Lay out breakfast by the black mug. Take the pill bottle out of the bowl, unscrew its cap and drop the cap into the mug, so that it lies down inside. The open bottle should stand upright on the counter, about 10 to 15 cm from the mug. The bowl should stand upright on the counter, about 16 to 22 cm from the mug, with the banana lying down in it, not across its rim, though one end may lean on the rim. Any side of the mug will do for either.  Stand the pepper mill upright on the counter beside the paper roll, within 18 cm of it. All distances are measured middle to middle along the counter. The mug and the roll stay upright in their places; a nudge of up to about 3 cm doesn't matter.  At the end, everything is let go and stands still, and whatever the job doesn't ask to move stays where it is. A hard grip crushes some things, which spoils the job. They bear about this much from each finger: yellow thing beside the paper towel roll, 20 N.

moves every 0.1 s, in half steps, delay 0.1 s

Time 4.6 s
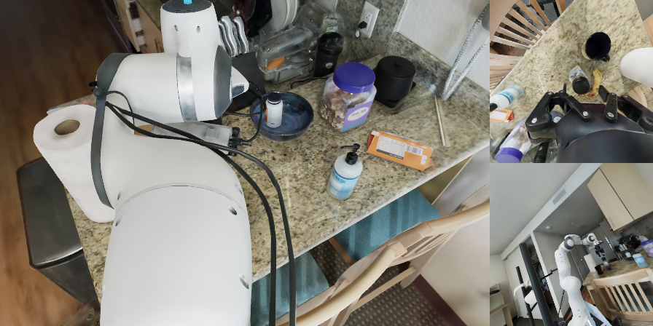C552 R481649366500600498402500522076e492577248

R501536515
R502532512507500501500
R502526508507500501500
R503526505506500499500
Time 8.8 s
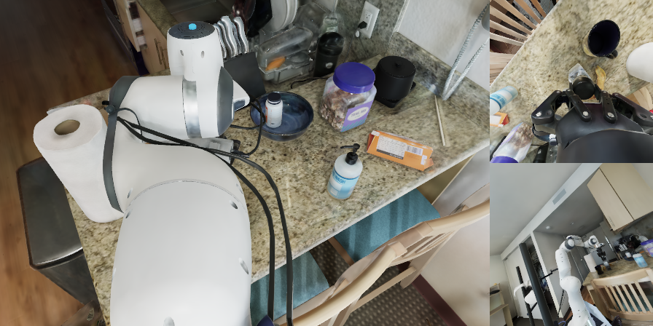C552 R481658369500600500403500523052e492578249

R500498496
R503498496
hold
R502472499
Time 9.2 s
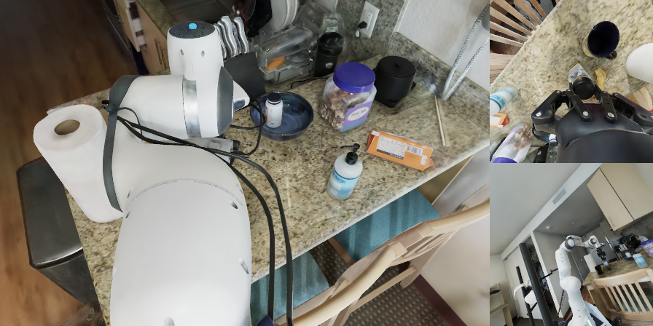C552 R481658368500600500403500523052e492578249

R502446499
R496404500502494499490
R491370500502492499490
R470352496502490499490
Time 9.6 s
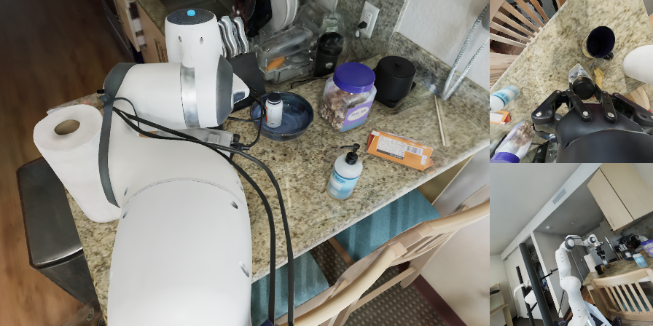C552 R481651368500600499402500522052e492578249

R455346493504488500490
R432382489504488500490
R420420487502490499490
R413452486502492499490
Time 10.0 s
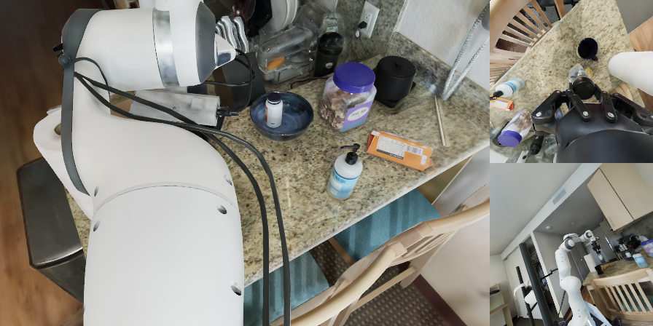C552 R474631366499600500401499516052e490577249

R439476492
R438492491502500499490
R435500485501500497490
R424504478
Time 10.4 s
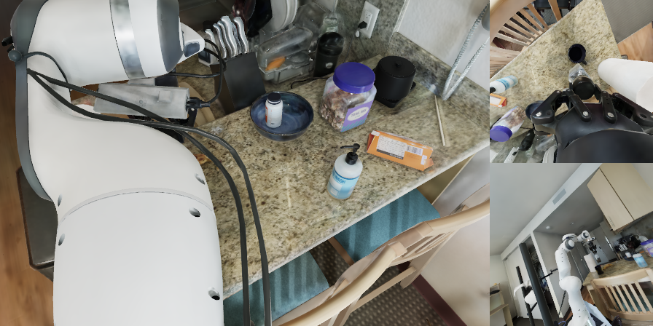C552 R462626364499600499401499510052e488577248

R438504482501502497490
R439504472503502496490
R443504463503500496490
R436506450503500496490
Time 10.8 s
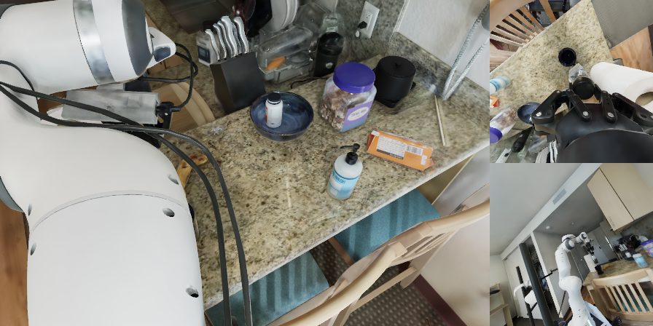C552 R451627360499600499400499507052e486577248

R453506455
R456508444504502498490
R458512436505502497490
R452516426505500497490
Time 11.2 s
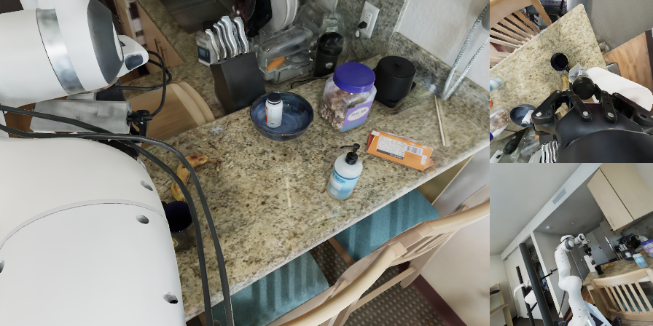C552 R441628355499600497400499504052e485577246

R465514440506502499490
R467534448509502500490
R472554454509502500490
R472574454509500500490
